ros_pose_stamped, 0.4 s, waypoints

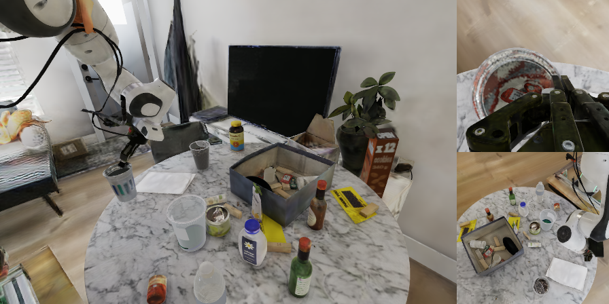R 434 367 170, -49 39 -78, 74 66 -13, 5. Camera 159 -412 578, 66 59 -48, 64 -77 -6
pose: {position: {x: 0.4336, y: 0.3675, z: 0.1699}, orientation: {x: -0.402, y: -0.853, z: -0.077, w: 0.323}}
gripper: {position: 0.0049}

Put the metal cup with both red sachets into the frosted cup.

pose: {position: {x: 0.4358, y: 0.2906, z: 0.2563}, orientation: {x: -0.487, y: -0.846, z: -0.008, w: 0.220}}
gripper: {position: 0.0000}
